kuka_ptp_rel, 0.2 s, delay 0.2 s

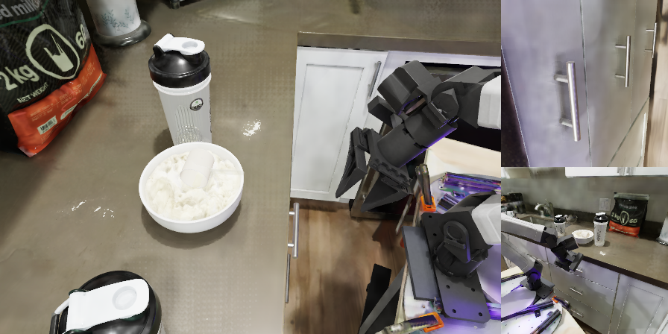R joints -49 56 33 -48 -25 47, 184 -57 -3, 52 5 -86, -86 5 -51, 56. Camera 317 325 493, 8 -66 -75, -99 -13 0

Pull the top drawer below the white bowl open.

PTP_REL {A1 0.06, A2 0.05, A3 -0.05, A4 0.13, A5 0.06, A6 0.04}
GRIP(55.3)
